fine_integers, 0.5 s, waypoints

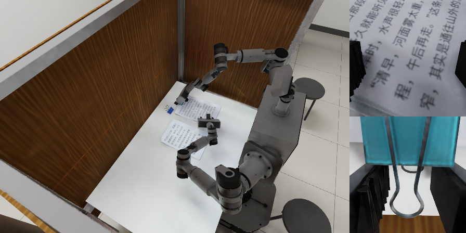R 555 -249 17, 45 2 -89, -5 100 0, 33. L 292 -190 20, 31 -68 -66, -91 -41 0, 72. Camera 93 682 1207, 28 -53 -80, -89 -46 0
55530,-24869,1680,-713,26699,128,3306,29200,-19015,1977,21123,-13711,9538,7200

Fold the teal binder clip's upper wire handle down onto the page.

56246,-24749,2085,-1090,27594,1108,3305,29200,-19018,1972,21257,-13736,9447,7200
